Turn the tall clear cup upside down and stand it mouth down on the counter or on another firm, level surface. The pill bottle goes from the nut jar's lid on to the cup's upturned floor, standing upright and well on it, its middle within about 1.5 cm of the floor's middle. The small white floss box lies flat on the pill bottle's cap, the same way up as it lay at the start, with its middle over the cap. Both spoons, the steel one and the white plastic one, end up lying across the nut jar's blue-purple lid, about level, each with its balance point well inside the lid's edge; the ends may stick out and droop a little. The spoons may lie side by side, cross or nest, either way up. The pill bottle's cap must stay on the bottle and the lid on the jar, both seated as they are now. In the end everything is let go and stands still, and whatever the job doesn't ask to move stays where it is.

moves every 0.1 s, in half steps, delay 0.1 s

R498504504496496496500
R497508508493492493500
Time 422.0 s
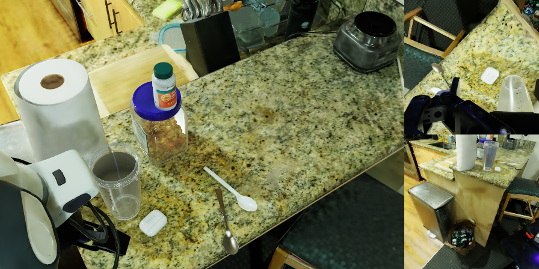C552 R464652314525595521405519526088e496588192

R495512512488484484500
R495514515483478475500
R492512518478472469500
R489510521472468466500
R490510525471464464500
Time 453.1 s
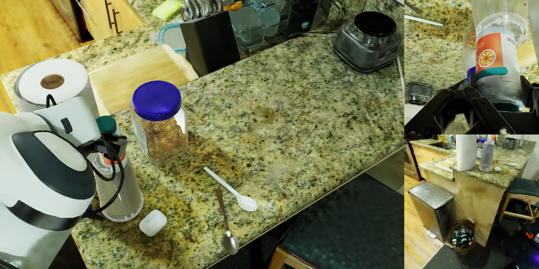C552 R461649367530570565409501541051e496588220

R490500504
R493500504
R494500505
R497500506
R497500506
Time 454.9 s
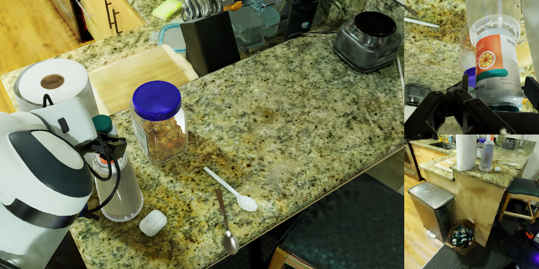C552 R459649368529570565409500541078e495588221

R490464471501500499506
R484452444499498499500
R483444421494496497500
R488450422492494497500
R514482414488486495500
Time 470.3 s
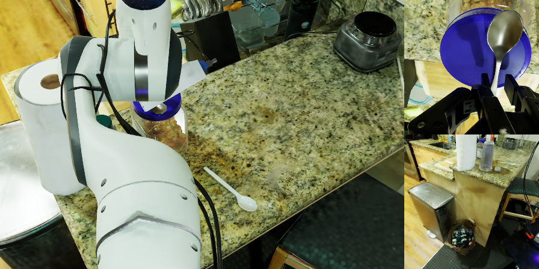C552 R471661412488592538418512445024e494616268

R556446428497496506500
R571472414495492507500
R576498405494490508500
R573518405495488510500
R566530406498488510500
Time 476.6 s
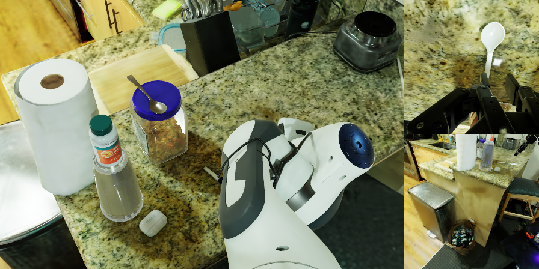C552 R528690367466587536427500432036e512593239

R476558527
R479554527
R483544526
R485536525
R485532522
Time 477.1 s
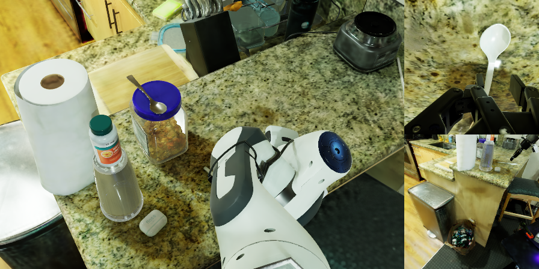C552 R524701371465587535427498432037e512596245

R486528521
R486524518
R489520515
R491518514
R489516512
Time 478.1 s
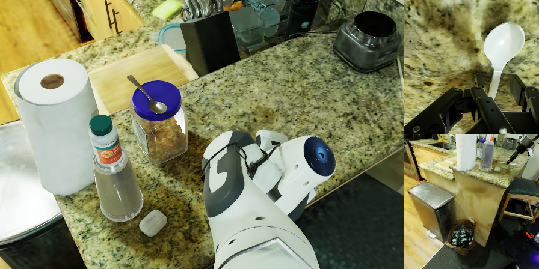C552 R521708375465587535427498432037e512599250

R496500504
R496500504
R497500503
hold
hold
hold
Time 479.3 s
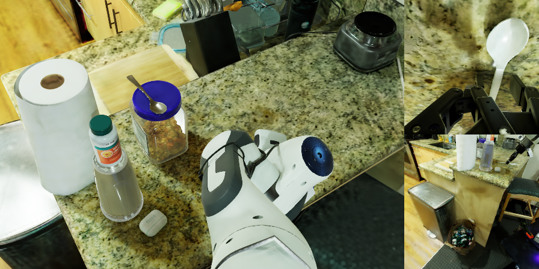C552 R521708376466587536427500431037e512600250

R499500499500500500463
R500500497500500500463
R500500497500500500466
R500500497500500500476
R500500497500500500487
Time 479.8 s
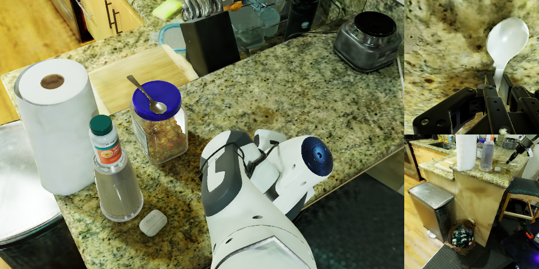C552 R521708376465587536427500431008e512600250

R500502497500500500492
R499490499500500500493
R500478500500500500493
R504450507
R506424516500504500493
R512392535497508500494
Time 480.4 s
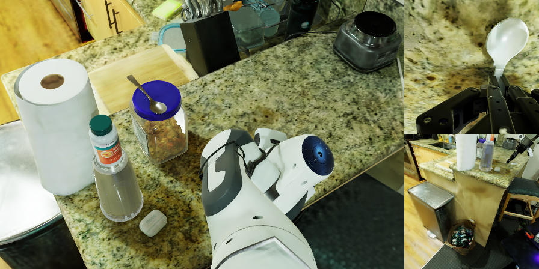C552 R521705377466586538427501432007e512599250

R515370546496510501494
R510362561494512503494
R505362568493512501494
R493372576493512501494
R484382584492512500494
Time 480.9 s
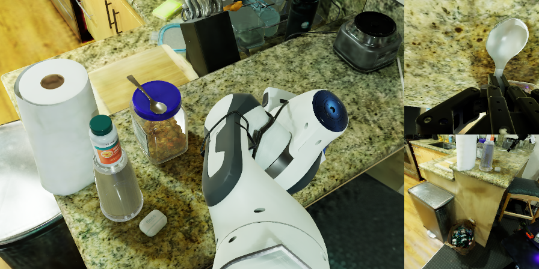C552 R522680387468585541423502436006e511599249

R465396593492512500494
R454408598492510500494
R446432592490510498494
R442450582490508498494
R442462573492508497494
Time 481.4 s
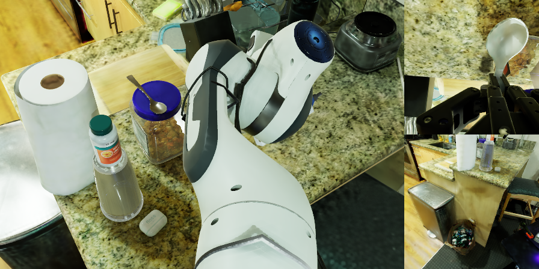C552 R512661402469585542420501439006e509603256

R440474565492508497494
R436480558493508498494
R432484553493508498494
R428492546493508498494
R424498541493508498494
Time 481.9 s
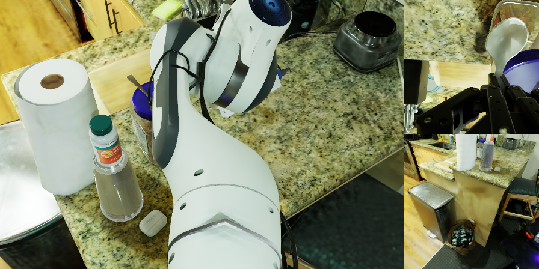C552 R496656411469585542419500441006e506610264

R425502536493508498494
R451504526493508498494
R459508521494508497494
R469510517494508497494
R470512514494506497494
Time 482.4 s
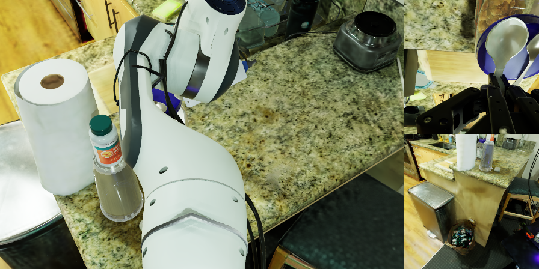C552 R483657416470586542419500442006e501616269

R471510513494506497494
R485516511496506498494
R500520508496506498494
R511522506496508498494
R515522508496508498494
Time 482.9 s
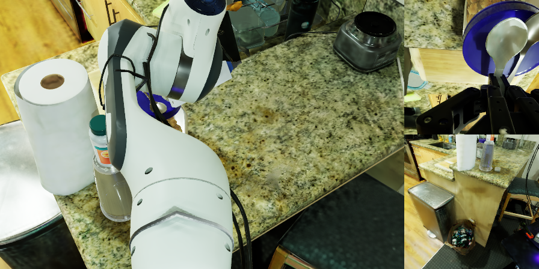C552 R477660416470586541419500441006e499618270

R515522508497508500494
R517524507499508499494
R515522505499508499494
R514516504499506499494
R513510502499506499494
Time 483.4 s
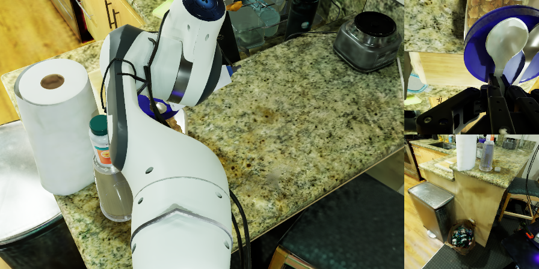C552 R478663417470586541419500442006e499618271

R513506502
R513506502
R511506501
R511504501
R508502500
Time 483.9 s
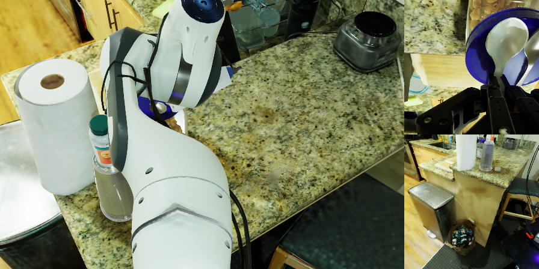C552 R478664417472587541418500443006e499618271

R506500500
hold
hold
hold
hold
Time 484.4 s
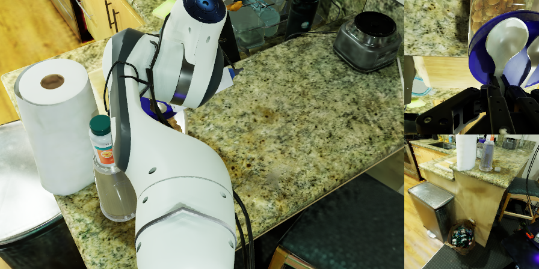C552 R479664417472587541417500444006e500618271

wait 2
R500498500500500500518
R500498500500500500518
R500498500500500500517
R500498500500500500507
R506480492
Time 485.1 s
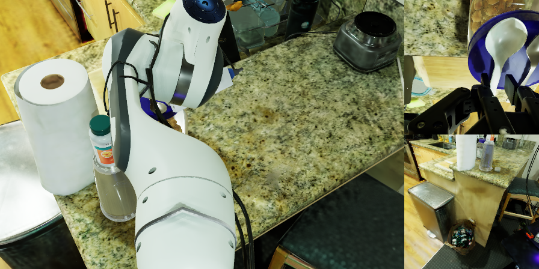C552 R479664417472587541417500444024e500618271

R512462481
R521440457499498499500
R528424429494494497500
R525446402490492495500
R519474381486488494500
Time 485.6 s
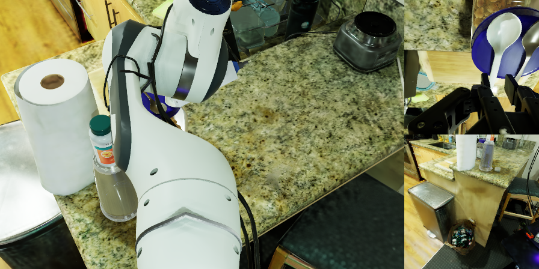C552 R482654414473586543417501444024e501613266

R514502369486486494500
R507516388488486495500
R504528388489486494500
R503536390490486492500
R503542387492484494500
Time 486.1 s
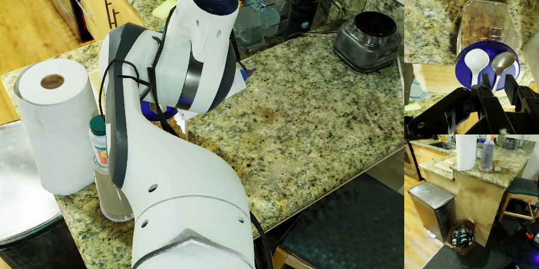C552 R483655397474590535420500440024e502602255

R503534408495488494500
R503536408496488496500
R503540405496488493500
R501548400496486493500
R502538415497488494500
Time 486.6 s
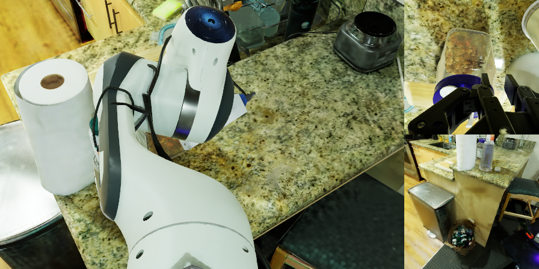C552 R483662383475592530423500436024e502596244

R502540415496488496500
R502542412496488496500
R502550407496486493500
R501538424497488494500
R500542422497488494500
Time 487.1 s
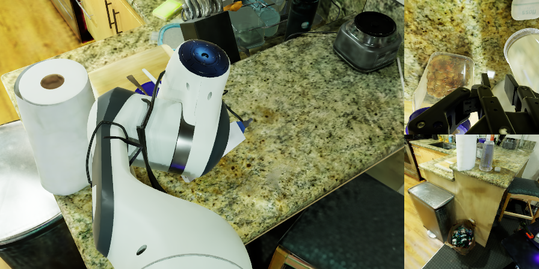C552 R483671370476594524427499431024e502592236

R498544421497486494500
R499550418496486493500
R501540429497488494500
R499536436499490496500
R500530446499490496500
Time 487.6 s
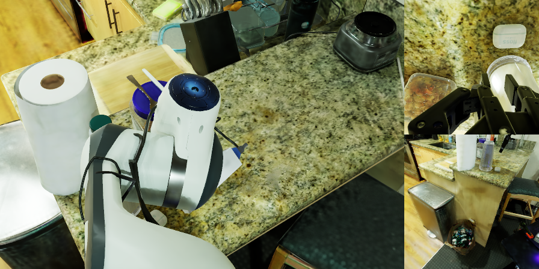C552 R482680358479596519431499428024e502590230

R500528452499490496500
R499524457500492497500
R500518465500492497500
R500514470501492499500
R501510475501494499500
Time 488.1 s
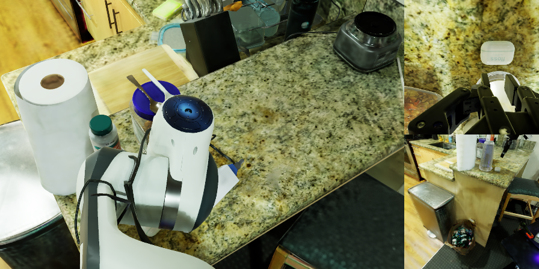C552 R481685352480597517433499425024e502589227

R501508477501494499500
R501508477501494499500
R501508477501494499500
R500504482
R501500486
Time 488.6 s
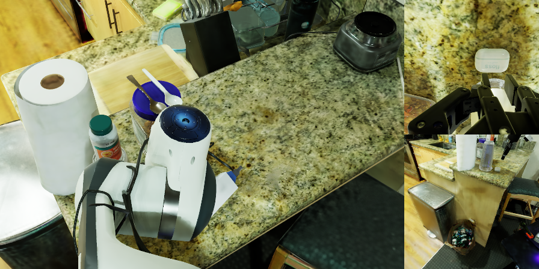C552 R481688349481597516434499424024e502589225

R502496490
R502494493
R502494493
R502494493
R502496496
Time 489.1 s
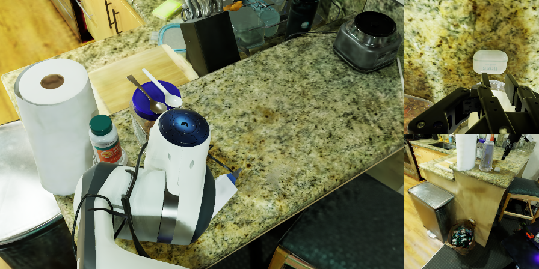C552 R481688348481597516436500424024e502588224

hold
hold
hold
hold
hold
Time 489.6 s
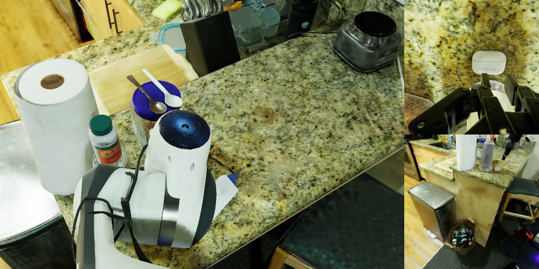C552 R481687348481597517436501423024e502588223

hold
hold
hold
R493530507499500501540
R485558511499502501540
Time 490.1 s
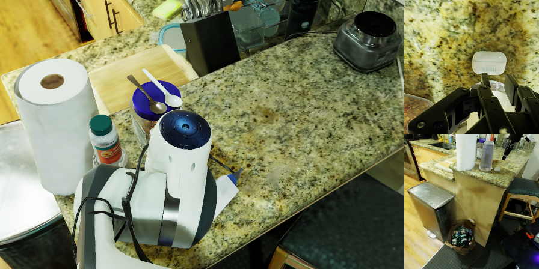C552 R481688348481597517436501423027e502588224

R482580513499502501540
R482586516499502501540
R482578516499502501535
R485562516499502501525
R486548515500500500516
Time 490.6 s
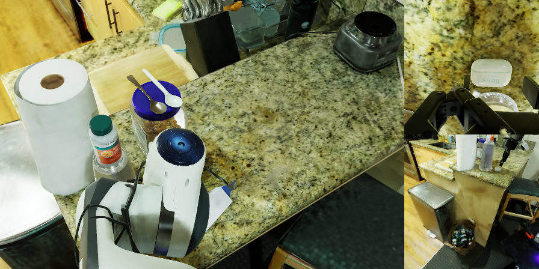C552 R479701349481597516435500424075e501590230

R487536512500500500506
R487528509
R488526508
R488524508
R488524508
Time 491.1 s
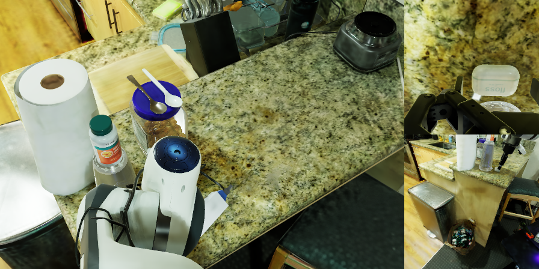C552 R478706351481597517435501424081e500591234

R488524508
R488520505
R488514505
R490510504
R491506505
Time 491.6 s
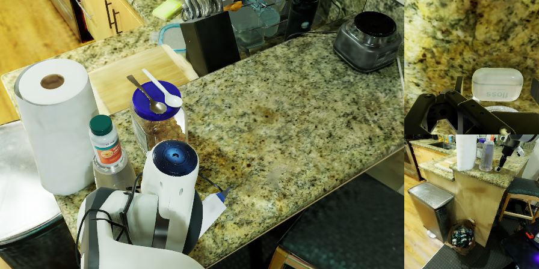C552 R478709351481597517435501424081e500592235

R493504504
R493504504
R493504504
R496504504
R501502504
R504500504
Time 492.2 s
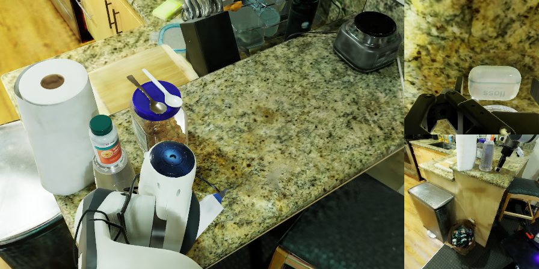C552 R476709351481597516435500424081e500592236

R504498504
R501498504
R500498503
hold
hold
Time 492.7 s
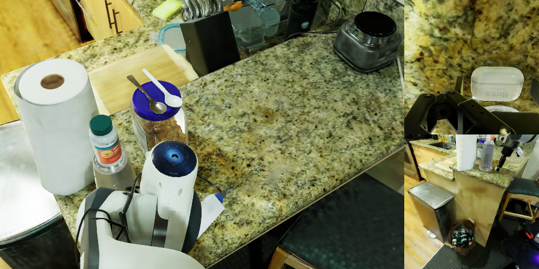C552 R477709351481597517435500424081e500592236

hold
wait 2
R500500500500500500460
R499500499500500500460
R501500499500500500460
R501500499500500500460
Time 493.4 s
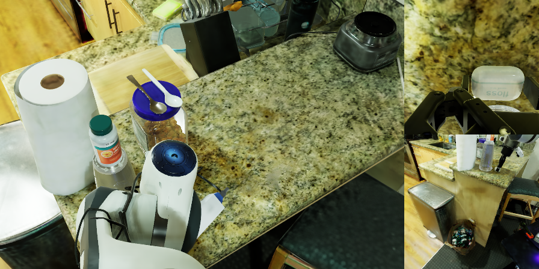C552 R477709352481597517435500424060e500592236

R500500497500500500460
R500500497500500500460
R500488497500500500460
R500476497
R502446496499498499490
R503418492499496499490
